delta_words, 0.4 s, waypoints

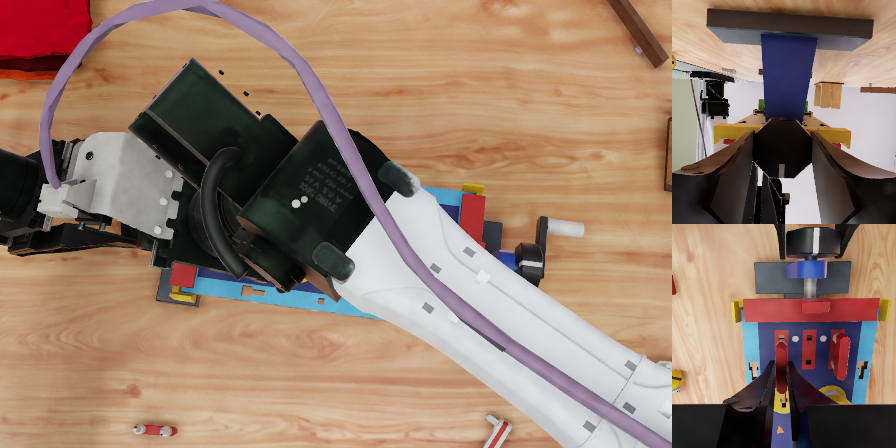R -97 597 130, -52 85 6, 13 1 99, 9. L -193 655 169, 69 71 -14, 14 6 99, 45. Camera 755, 0 97 24, 100 0 0

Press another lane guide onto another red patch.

R down 6 tipnear 1 tipright 1 close 9 L away 1 tipaway 0 close 45
